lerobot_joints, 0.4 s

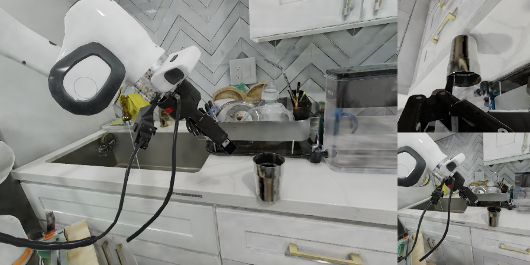R joints -15 -32 -9 -162 -10 168 5, 451 -180 147, 57 -22 -80, 35 94 0, 88. Camera 181 -490 323, 52 78 -33, 80 -59 -12
{"j1.pos": -15.4, "j2.pos": -31.9, "j3.pos": -8.6, "j4.pos": -161.8, "j5.pos": -9.7, "j6.pos": 168.3, "j7.pos": 5.0, "grip.pos": 99}

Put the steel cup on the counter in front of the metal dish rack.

{"j1.pos": -19.1, "j2.pos": -25.8, "j3.pos": -6.5, "j4.pos": -161.8, "j5.pos": -11.3, "j6.pos": 177.5, "j7.pos": 7.5, "grip.pos": 99}
